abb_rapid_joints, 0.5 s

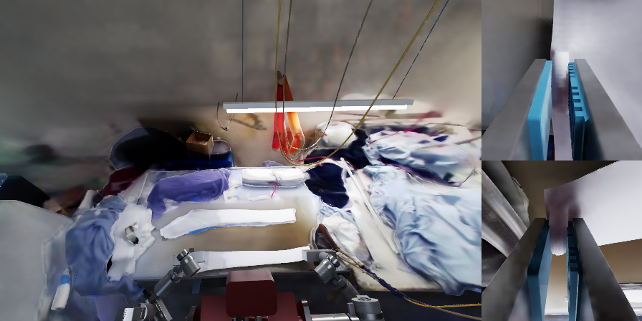R joints 110 -70 58 112 12 -93 37, 380 -377 60, 47 -1 -88, 2 100 0, 8. L joints -100 -86 141 -123 2 117 -57, 359 259 54, 26 2 -97, 11 -99 1, 8. Camera -69 24 1249, 70 -3 -71, -4 -100 0
T_ROB_R: MoveAbsJ [110.0,-69.5,57.9,111.8,12.3,-93.5,37.3], vmax, fine, tool0;
T_ROB_R: g_MoveTo 8.4;
T_ROB_L: MoveAbsJ [-100.1,-85.9,141.3,-122.5,2.0,117.2,-56.7], vmax, fine, tool0;
T_ROB_L: g_MoveTo 8.4;

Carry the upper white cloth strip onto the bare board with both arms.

T_ROB_R: MoveAbsJ [95.0,-67.9,61.0,115.2,6.2,-84.5,35.5], vmax, fine, tool0;
T_ROB_R: g_MoveTo 0.0;
T_ROB_L: MoveAbsJ [-88.9,-86.5,148.1,-125.9,13.2,115.0,-58.1], vmax, fine, tool0;
T_ROB_L: g_MoveTo 0.0;
